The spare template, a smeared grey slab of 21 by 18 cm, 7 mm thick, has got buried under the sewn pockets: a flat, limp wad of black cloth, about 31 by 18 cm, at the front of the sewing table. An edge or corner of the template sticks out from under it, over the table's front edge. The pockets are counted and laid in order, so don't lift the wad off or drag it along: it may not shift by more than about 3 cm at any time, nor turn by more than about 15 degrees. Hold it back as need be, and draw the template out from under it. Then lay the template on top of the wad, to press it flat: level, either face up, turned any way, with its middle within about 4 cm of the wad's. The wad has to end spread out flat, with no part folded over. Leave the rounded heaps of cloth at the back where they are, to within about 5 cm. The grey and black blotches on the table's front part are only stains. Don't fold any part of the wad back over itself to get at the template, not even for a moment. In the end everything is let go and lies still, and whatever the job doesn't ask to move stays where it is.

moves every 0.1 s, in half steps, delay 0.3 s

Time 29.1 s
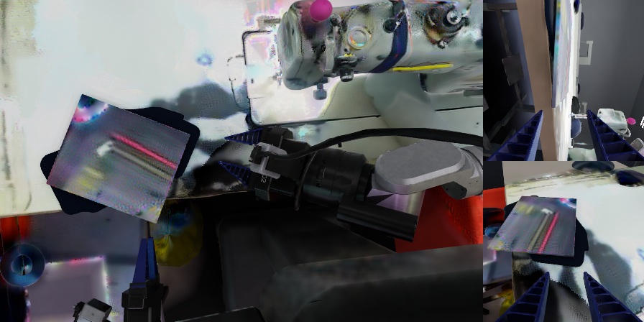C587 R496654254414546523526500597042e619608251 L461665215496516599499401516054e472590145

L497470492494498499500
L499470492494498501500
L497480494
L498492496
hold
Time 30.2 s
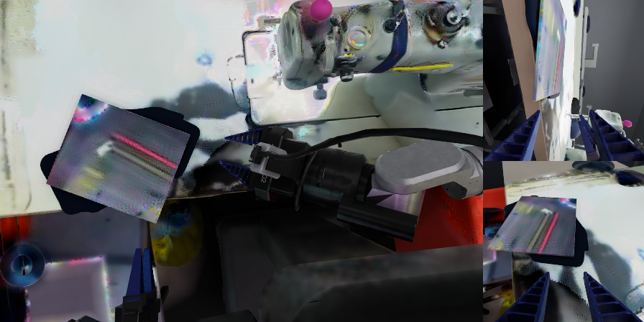C587 R496654254414546523526500597042e619608251 L461656212494521597499402521059e474577138

hold
hold
hold
hold
hold
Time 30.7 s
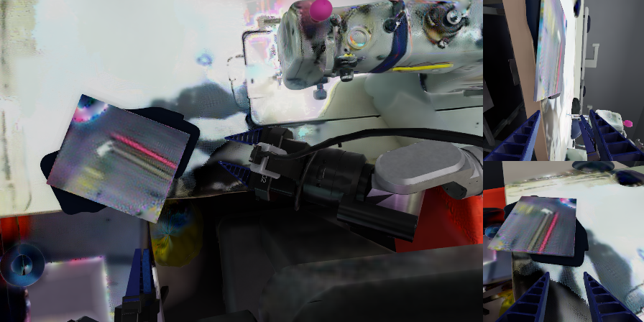C587 R496654254414546523526500597042e619608251 L460656212494522597499402522059e474577138

hold
hold
hold
hold
hold
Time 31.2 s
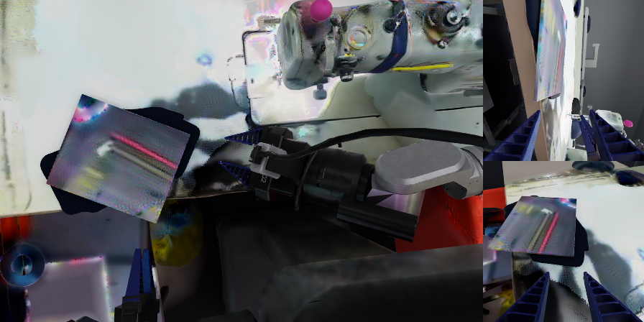C587 R496654254414546523526500597042e619608251 L460656212494522597499402522059e474577138

done
